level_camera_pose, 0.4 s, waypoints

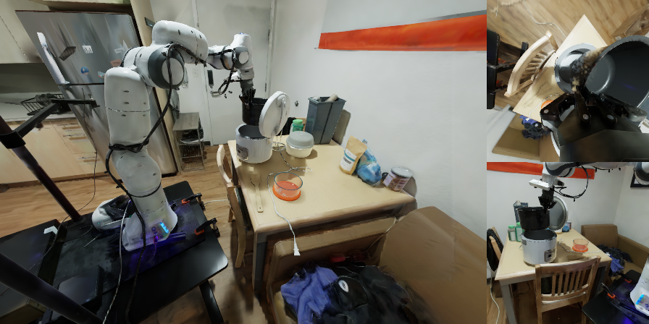R 31 288 1020, 10 99 12, 61 -16 77, 9. Camera 675, 0 56 83, 100 0 0
R508572505510599512561484577009

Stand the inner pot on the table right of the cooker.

R475577483517597518568475569000
